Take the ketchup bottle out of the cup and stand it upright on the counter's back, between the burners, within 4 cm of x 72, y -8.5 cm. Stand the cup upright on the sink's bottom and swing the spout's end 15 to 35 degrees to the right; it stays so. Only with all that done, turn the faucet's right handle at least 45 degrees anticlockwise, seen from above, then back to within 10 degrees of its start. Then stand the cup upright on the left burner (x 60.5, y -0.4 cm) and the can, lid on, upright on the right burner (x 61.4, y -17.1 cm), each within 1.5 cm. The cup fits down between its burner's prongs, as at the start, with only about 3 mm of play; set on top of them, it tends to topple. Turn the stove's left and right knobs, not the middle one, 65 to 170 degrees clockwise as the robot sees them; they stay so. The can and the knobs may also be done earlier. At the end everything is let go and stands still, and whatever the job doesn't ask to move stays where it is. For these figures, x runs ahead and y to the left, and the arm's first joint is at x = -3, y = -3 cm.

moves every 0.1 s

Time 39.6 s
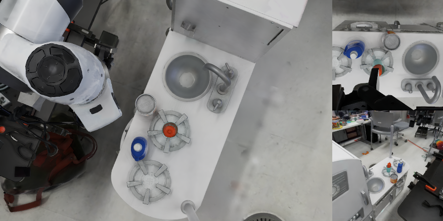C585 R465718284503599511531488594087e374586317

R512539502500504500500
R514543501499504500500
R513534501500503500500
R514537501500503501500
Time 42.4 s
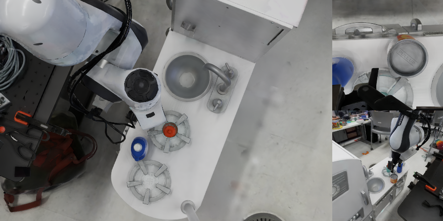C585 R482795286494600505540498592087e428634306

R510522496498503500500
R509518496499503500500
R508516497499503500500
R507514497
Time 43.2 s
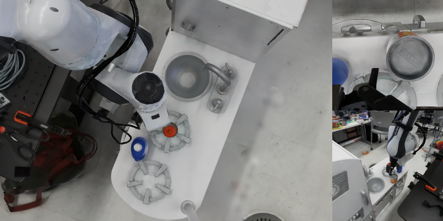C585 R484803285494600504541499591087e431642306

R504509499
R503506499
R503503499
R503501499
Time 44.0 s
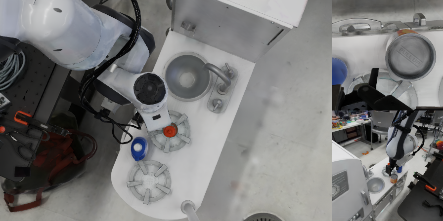C585 R485805285494600504542499591087e432644306

hold
hold
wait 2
R498512500
R497524500
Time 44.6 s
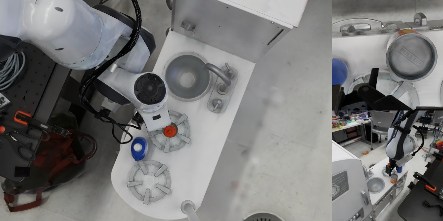C585 R485806285494600503543499591087e433646307

R496536500
R497545499
R499546499
R501545499
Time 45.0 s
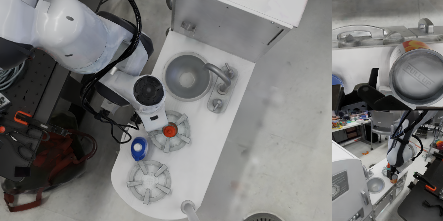C585 R482817285492600503542501591087e434654306

R504531499
R506518499
R506507499500501498492
R506501499501501498492
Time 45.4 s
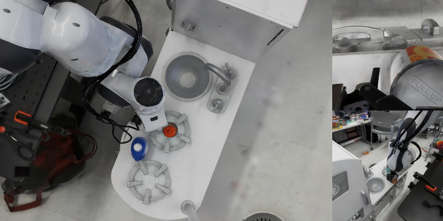C585 R483824285493600502542501591082e435661306

R505499500501501498460
R502500500501500499460
R500500501501500499460
R499501501501500499460
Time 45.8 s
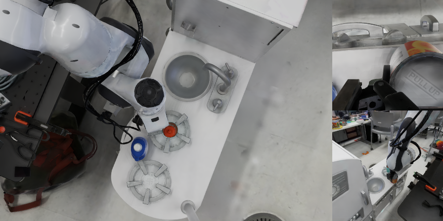C585 R484824284494600503543500590064e435661306

R499501502501500500460
R499501502500499500460
R499501502500499500460
R499501502
R499501502
R499501502
R499501502
R497489501
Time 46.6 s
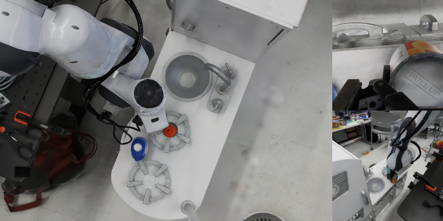C585 R484823284494600503543500590064e435661305

R496477501
R496459499
R495442495
R494437493
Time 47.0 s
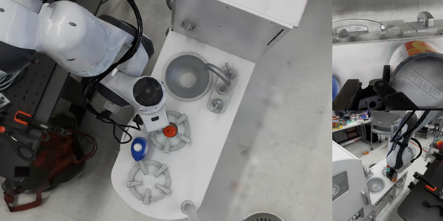C585 R485817284496600503543499590064e434656305

R491438493
R487454495501499503490
R484469497501499504490
R484481498501499504490
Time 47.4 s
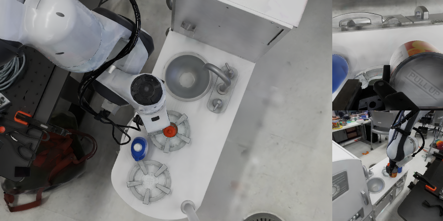C585 R486807283498600502543499590064e432646306

R485487498501499504490
R488489497501499504490
R490488496501499503490
R492488497501499503490
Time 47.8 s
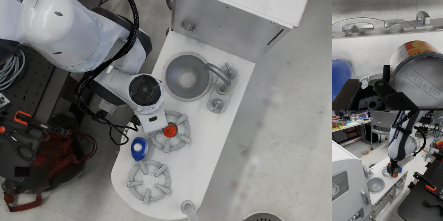C585 R484806283496600503543499590064e432644306

R495490498
R497494499
R499498500
hold
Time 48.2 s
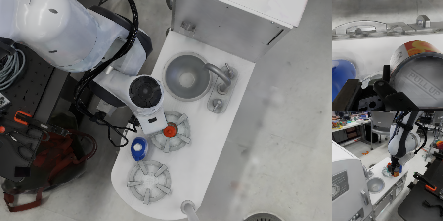C585 R483803283494600504542499591064e431642306

R500503500
R501503500
R502503499
R502503499
R502503499
R502503499
R502503499
R502503499
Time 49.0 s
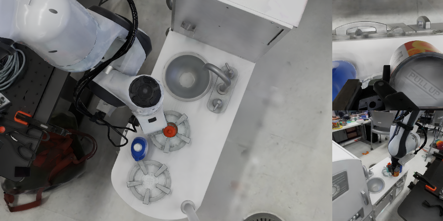C585 R482803283494600503542499591064e431641305

R503491489
R503480479
R504466463
R504454453
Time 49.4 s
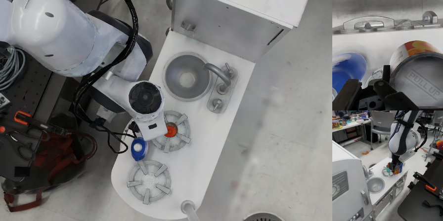C585 R483800276494600502542501591064e430640303

R503455450
R503461452
R502470458
R503482460
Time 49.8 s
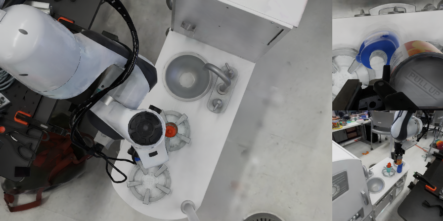C585 R484789260494600502543500590064e426634297

R504490460
R505495459
R507500456
R508505454
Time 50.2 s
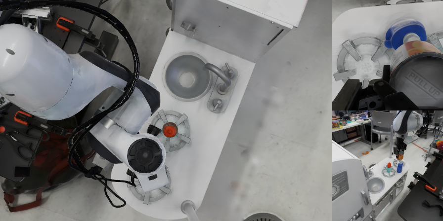C585 R484786247494600503543500590064e424636292

R509509454
R509516456
R510522457
R511526460
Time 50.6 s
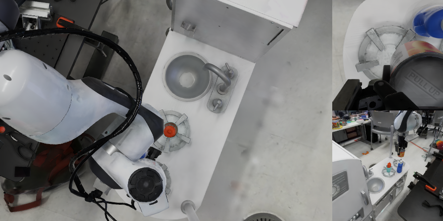C585 R484789233494600503543500590064e423643286

R511536469
R511544478
R512549486
R512548493
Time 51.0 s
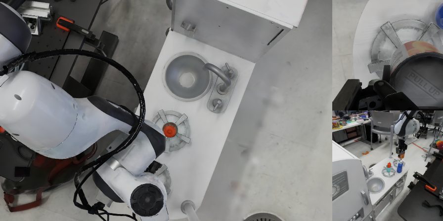C585 R484800226493600503543500590064e423655281

R512543497
R512536499
R512528499
R511522499
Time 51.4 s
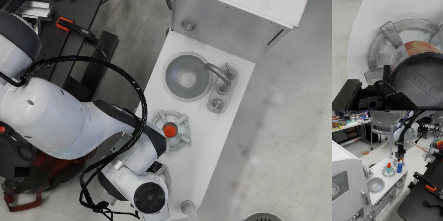C585 R484810225493600503542501591064e424665281

R510515500
R509512500
R508511501
R508511502
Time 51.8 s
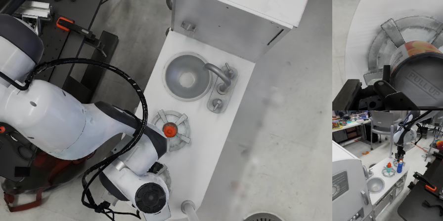C585 R485814225493600502542501591064e423670281

R508512503
R507512503
R507510503
R507507503
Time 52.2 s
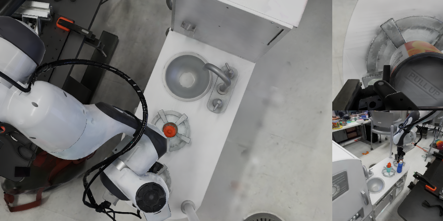C585 R485816225493600502542501591064e423672281

R507504503
R507503503
R507502504
R506502503501501499523
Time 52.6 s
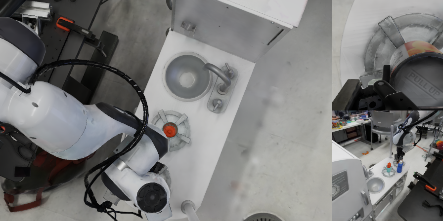C585 R486817225494600503542500591064e423674281

R504502502500501499523
R501501501500501500523
R500501501500501500516
R500500501500501500507
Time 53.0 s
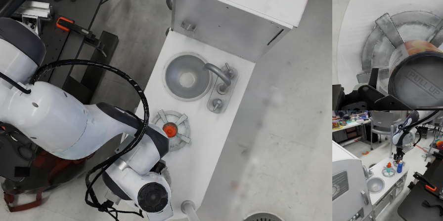C585 R487817225494600503542500591087e423674281

hold
hold
hold
hold
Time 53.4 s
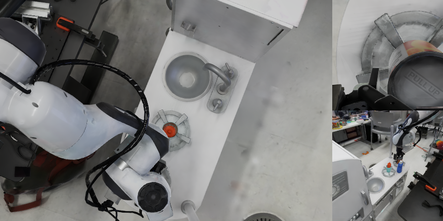C585 R487817225494600503542500591087e423674281

R501485501
R502470501
R505452510500499498500
R505437521500497496500
R505433538500495494500
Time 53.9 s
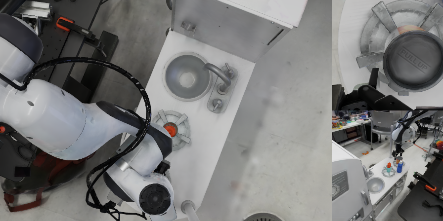C585 R491808226498600503543498590087e423666281

R504434551499493491500
R501446557499492491500
R496458558498491491500
R493467553498492491500
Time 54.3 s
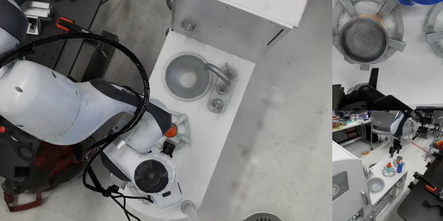C585 R497794240507600503537495593087e424649284

R493477549498492491500
R493484544498493491500
R494488538498494492500
R494490531498495493500
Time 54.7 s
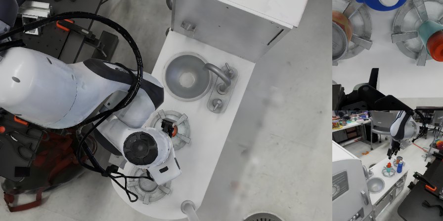C585 R499792253516599503531492595087e423642286

R493491521498496494500
R493491516498496495500
R493492512498497496500
R493492511498497496500
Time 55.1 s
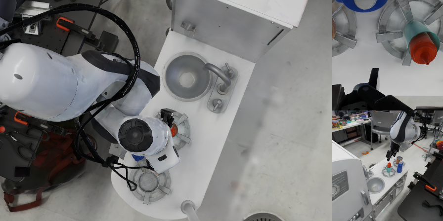C585 R500792259519598503528492596087e423641287

R493493509498497496500
R493493509498497496500
R492494508499498497500
R492494508499498497500
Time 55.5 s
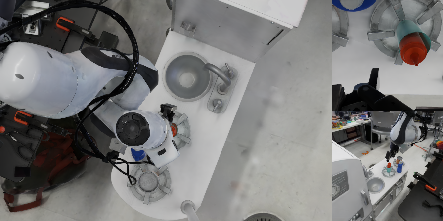C585 R501792262522598503526491596087e423641287

R492494506498498497500
R492494503498498497500
R491494500
R491494499
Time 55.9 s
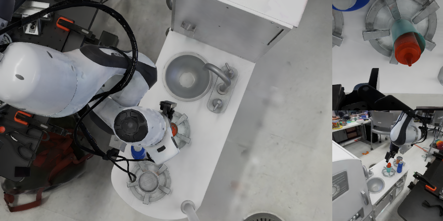C585 R502792264523597503525491596087e423641287

R491494498
R491494498
R491494499
R493494500
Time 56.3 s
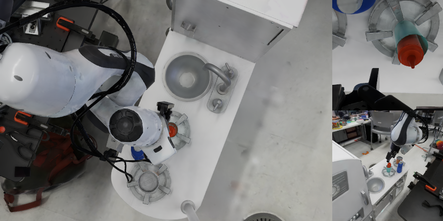C585 R500792263525597502524492597087e423640287

R496495501
R499497501
hold
hold
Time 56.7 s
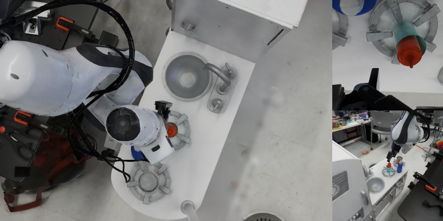C585 R499790263525597502524492597087e422639287

R501502499
R501502499
R501502499
R501502499
R501502499
R501502499
R501502499
R501502499
R503511499500500500493
R505521499500500500493
R508531499500500500487
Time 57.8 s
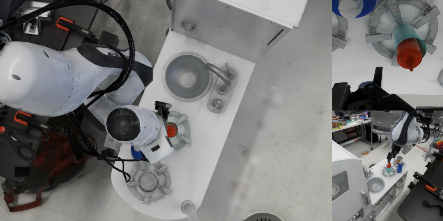C585 R499792264524597502524492597078e423640287

R511538498500500500492
R513540497500500500488
R514538497499500499494
R513528498499499499492
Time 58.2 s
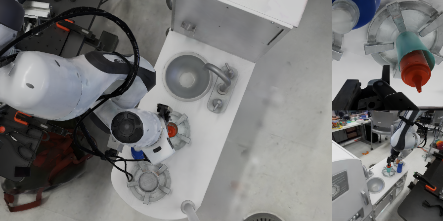C585 R499802263524597503525491596065e425649285

R512518498
R511509499498499499493
R510504499
R508503500498499500492
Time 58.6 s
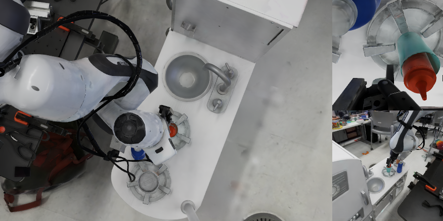C585 R501804263524597503525491596056e425652285

R507503500499499500495
R504504499499499500460
R502504499499500500460
R500503498499500501460
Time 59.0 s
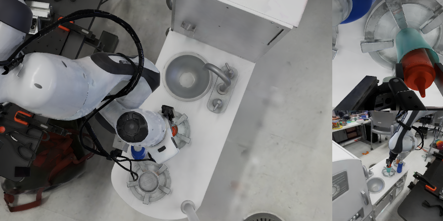C585 R503805263525597502524491597036e426653286

R499501498499500501461
R499501499500500500466
R498501500500501500466
R498501500501501500466
hold
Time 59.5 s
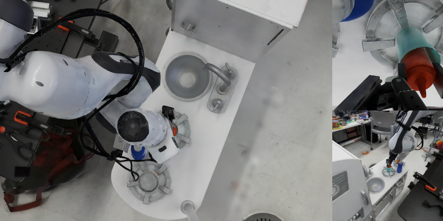C585 R503805263524597502524492597033e426653287

hold
hold
hold
R497489501
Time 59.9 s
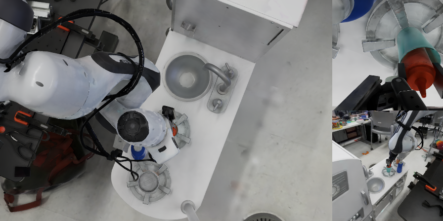C585 R503805263524597502524492597033e426653287

R496477502
R495459502
R495442504
R495436505
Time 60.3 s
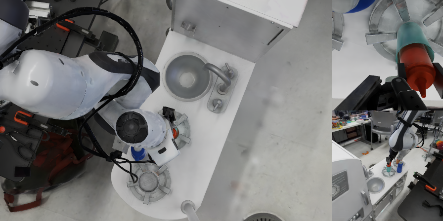C585 R504799261526597501525493597033e425649287

R493437507
R490454509
R488470510502499503490
R488482510502499503490
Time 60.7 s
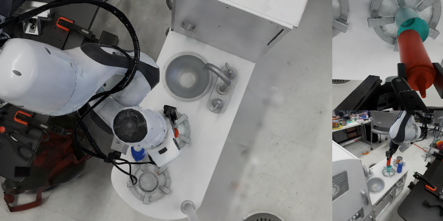C585 R504788261526597501525493597033e423639288

R490488509502499502490
R492489508
R493488506
R495488505
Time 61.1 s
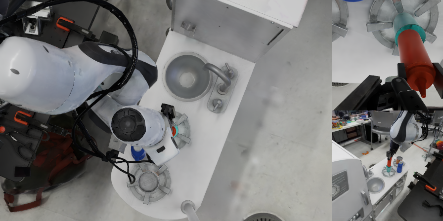C585 R502787262525597501524493597033e423638288

R497489504
R498493503
R499497502
hold
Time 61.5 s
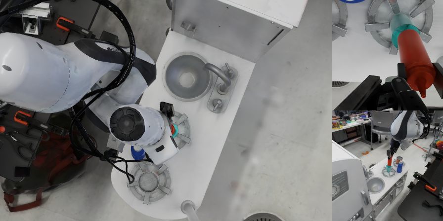C585 R501784263524597502524492597033e421635288

R501503500
R502503499
R503503499
R503503499
R503503499
R503503499
R503503499
R503503499
R510507487500503500490
R518511474500506500490
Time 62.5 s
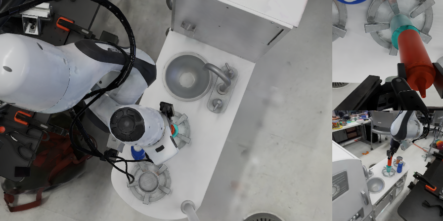C585 R502785263524597502525491597033e422636288

R518512473500506500490
R521515467499508500490
R523517465500509500490
R527519461500511500490
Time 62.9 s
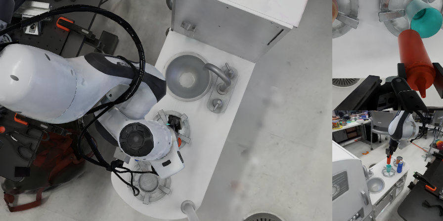C585 R507788253525597501531491595033e423642286

R523515470500508501490
R524516469499509501490
R526517468499509500490
R529518464499510500490
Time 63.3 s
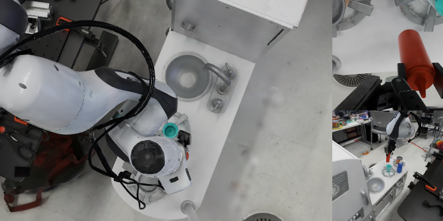C585 R512792244525597500538490592033e425651285

R525516472499508500490
R521523480499506501490
R517527487498504501490
R514529491498504501490
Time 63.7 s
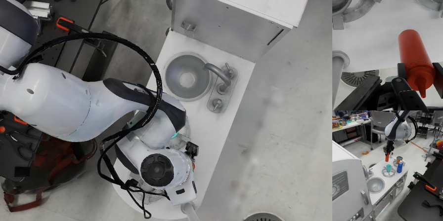C585 R516797238524597499543490590033e426660284

R513527493498503500490
R511523494498503500490
R510515495
R508512496
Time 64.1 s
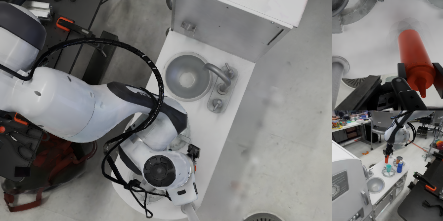C585 R518804236525597498545490589033e426669284

R507510498
R506510499
R505511500
R504511500
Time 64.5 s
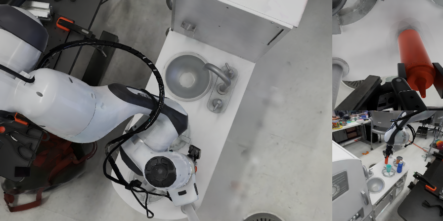C585 R518806236525597498545490589033e426672285

R504510500
R504507500
R504504500
R504502501
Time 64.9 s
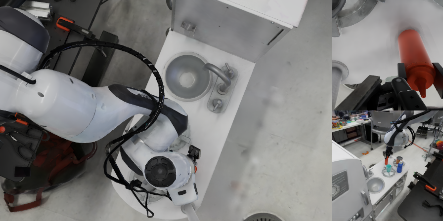C585 R518808235525597498545490589033e426675285

R504501501
R503501501499500501532
R502501501499500501532
R500501500500500501532
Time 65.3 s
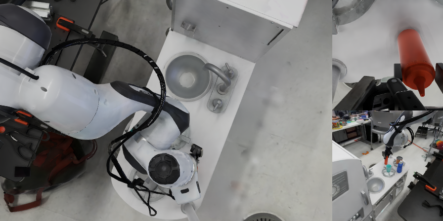C585 R520809236524597497545492589046e426675286

R499501499500500500524
R499500499500500500515
R499500500500500500505
hold
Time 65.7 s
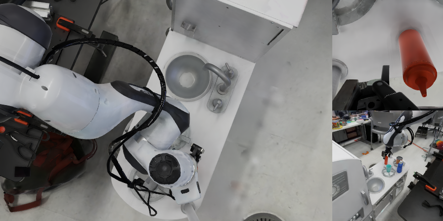C585 R519809236524597497545492589065e426675286

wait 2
R493486506500499500500
R487472511500497499500
R479470524499493499510
R472471536499489498510
R466475546499487498507
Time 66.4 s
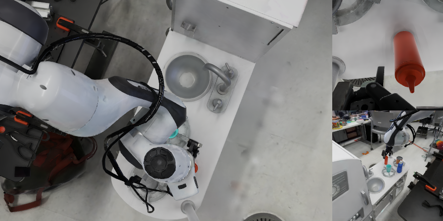C585 R517805240526597496541493591076e427667286

R468480540499489498500
R466482541499488498507
R467482540498487498507
R469482539498487498505
